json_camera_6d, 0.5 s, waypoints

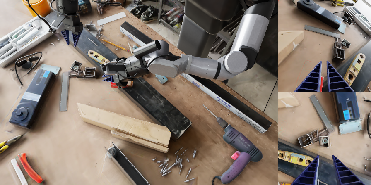R -310 -223 1041, -11 79 60, -92 -31 23, 34. L -150 -62 982, -82 22 53, -16 -97 16, 14. Camera 959, -1 -45 -89
{"right": {"position": [-0.310, -0.223, 1.041], "rotation": [-0.368, 0.532, -0.763, -0.923, -0.307, 0.232], "gripper": 0.034}, "left": {"position": [-0.150, -0.062, 0.982], "rotation": [-0.551, -0.043, -0.833, -0.163, -0.974, 0.158], "gripper": 0.014}}

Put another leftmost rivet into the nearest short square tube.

{"right": {"position": [-0.310, -0.223, 1.042], "rotation": [-0.369, 0.532, -0.762, -0.923, -0.308, 0.232], "gripper": 0.033}, "left": {"position": [-0.009, 0.065, 0.916], "rotation": [-0.581, 0.073, -0.810, -0.340, -0.926, 0.161], "gripper": 0.014}}
